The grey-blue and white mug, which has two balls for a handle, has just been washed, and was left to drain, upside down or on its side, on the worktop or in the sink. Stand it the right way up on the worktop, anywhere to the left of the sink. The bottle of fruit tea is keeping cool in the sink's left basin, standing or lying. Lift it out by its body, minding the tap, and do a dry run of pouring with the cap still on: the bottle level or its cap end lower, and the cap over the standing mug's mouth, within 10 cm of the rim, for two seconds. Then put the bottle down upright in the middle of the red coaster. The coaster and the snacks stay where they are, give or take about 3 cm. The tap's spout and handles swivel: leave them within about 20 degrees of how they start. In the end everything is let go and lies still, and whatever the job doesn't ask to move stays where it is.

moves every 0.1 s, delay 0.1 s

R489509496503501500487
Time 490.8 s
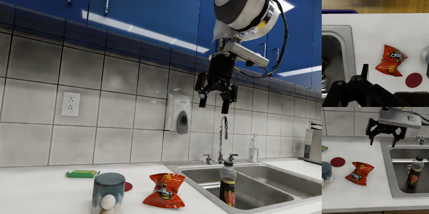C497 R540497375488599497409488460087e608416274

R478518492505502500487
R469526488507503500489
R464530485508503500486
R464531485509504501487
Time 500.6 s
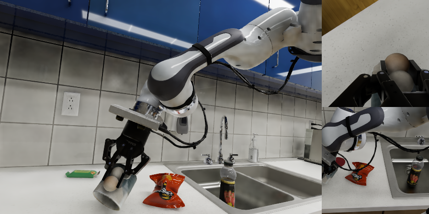C497 R472548357467589467406475524039e594438343

R496477490472504502490
R496475491471504501490
R496474491471503501490
R496476492471503501490
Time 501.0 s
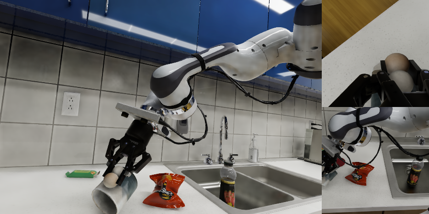C497 R472545356464577448409482537039e598446351

R497480494471503500490
R498490497471502499490
R498498499472502498490
R497498499478501498490
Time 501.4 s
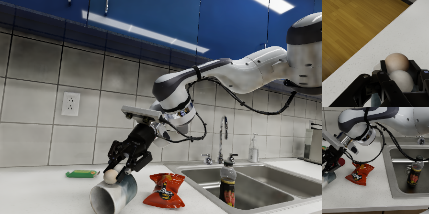C497 R473545357460561431411492544039e599456357

R495499497484500499490
R495497495489499498490
R496495495492498498490
R498492495495498498490
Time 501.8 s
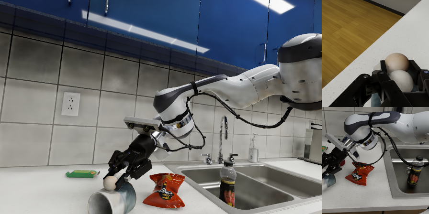C497 R471548357458551425412497547039e599464362

R500495495496498497490
R501498495497497497490
R502501495498497497490
R502503495498497497490
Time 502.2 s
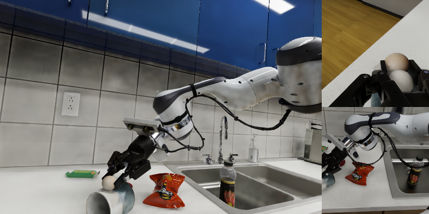C497 R471548357458550424412497547039e599465362

R502503494498497497490
R502503494499497497490
R502503494499497497490
R502503495499497497490
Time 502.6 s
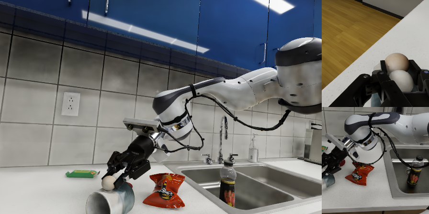C497 R471548357458549424412498547039e598466362

R503503495499498497490
R503503495499498497490
R503503495499498497490
R503503495499498497490
R503503495499498497517
R503503495499498497517
R503503495499498497517
R502502495499498497512
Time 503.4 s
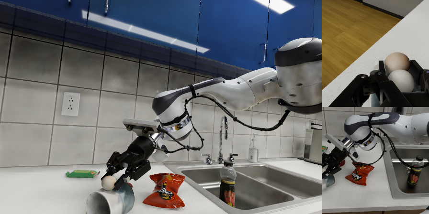C497 R471549357459549424412498547048e598466363

R501497497
R501494500
R502494501
R502496501
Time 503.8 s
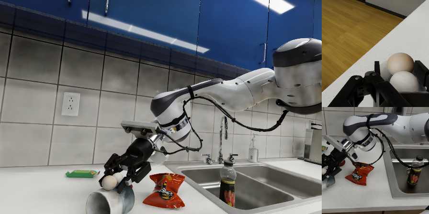C497 R471550356461549422411500545056e597466363

R502497500
R501498499
R501498499
R501498499
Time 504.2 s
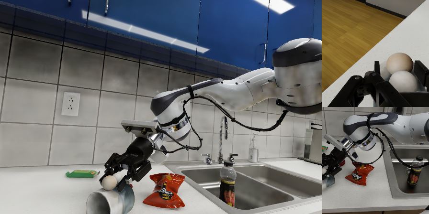C497 R471549356461549422411501546056e597466362

R502500501508500496500
R503501503516500492500
R503503505523500489500
R502504504527501487500
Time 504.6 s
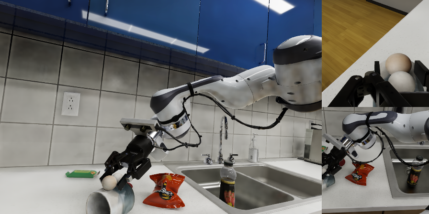C497 R471549357463556426411501545056e595461360

R503505503529501486500
R506508505530501486500
R509510507531501486500
R510510509531501486500
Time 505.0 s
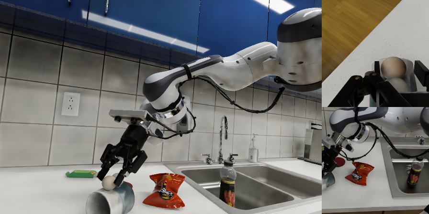C497 R469548357470575440411501546056e590451353

R511508509530501486500
R511506508530501486500
R510505508530501486500
R510504508530501487500
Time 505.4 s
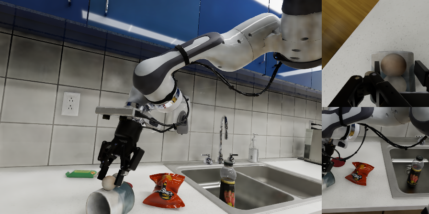C497 R470548359484593466411502546056e582439341

R509504507529500487500
R509504507528500488500
R508505506527500488500
R508507505527499488500
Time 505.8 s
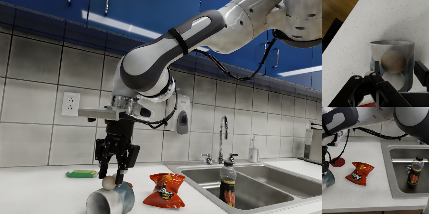C497 R471548360498600493412501548056e575432330

R509508504526499488500
R510508502525499487500
R510508502524499487500
R508508502524499486500
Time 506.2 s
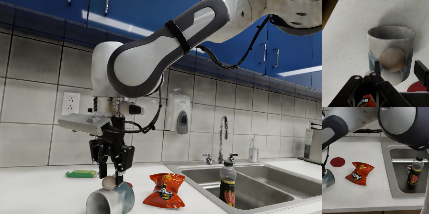C497 R472548361511597520412499548056e569431322

R506508503524498486500
R504508503524498486500
R502510503523498486500
R500514503522498486500
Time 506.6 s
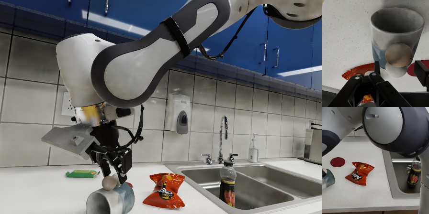C497 R474546362524586546413498549056e563432317

R498518503521498486500
R497521503521498486500
R496522502514498489500
R495523500506498493500
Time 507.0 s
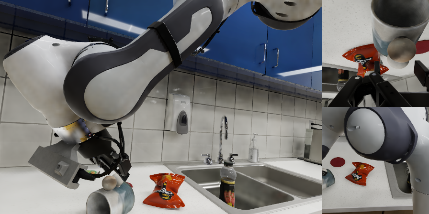C497 R475545363533569564413497549056e556435313

R495522501501498495500
R497519502498497496500
R497519501498497497500
R498520499497497497500
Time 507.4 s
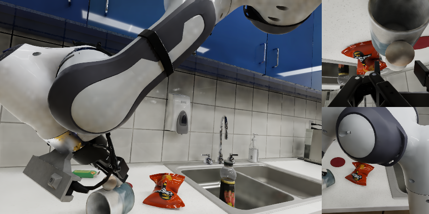C497 R475545364535567566413497549056e553437313

R497519498497497497500
R497514498498497497500
R496508499498498499500
R497502500
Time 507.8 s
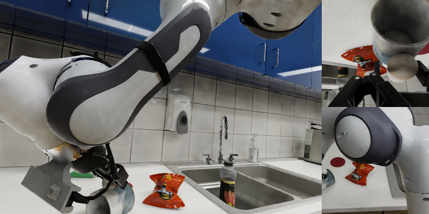C497 R475550363536567566412500548056e551439315

R498498500
R499497500
R500498499
R502499499
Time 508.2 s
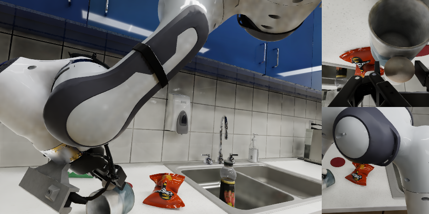C497 R474550364535567565412500547056e551440315

R502499499
R503499499
R503498499
R503498499
R503498499
R503499499
R503499499
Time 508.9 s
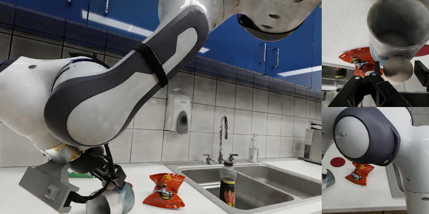C497 R473550364535567565412500547056e551440315

R503500498
R503500498
R502500498
R502500499
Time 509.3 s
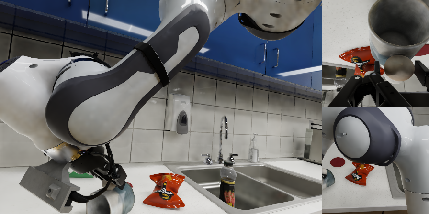C497 R474550364535567566412500547056e551439314

hold
hold
hold
hold
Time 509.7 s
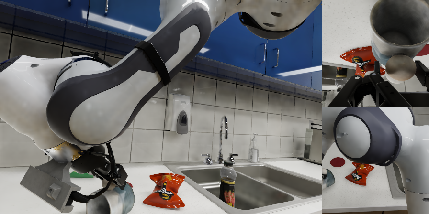C497 R474550363535567565412500547056e551439314

R500501500500500500460
R500501500500500500460
R500501500500500500460
R499501500500500500460
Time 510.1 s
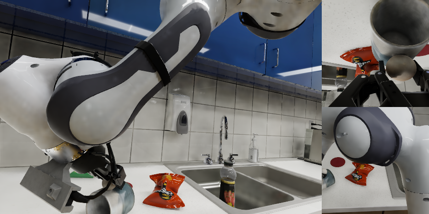C497 R474550363535567565412500547039e551439314

R499501500500500500461
R499500500500500500461
R499500500500500500461
hold
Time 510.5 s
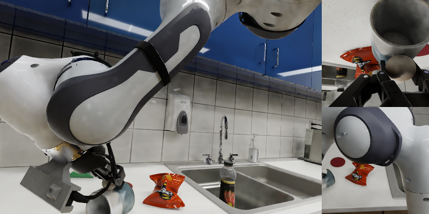C497 R474550363535567565412500547039e552438314

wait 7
R500487501499500500490
R500474502497499500490
R501472505489498501490
R502470510483497502490
R503473514478496502490
R505477515476496503490
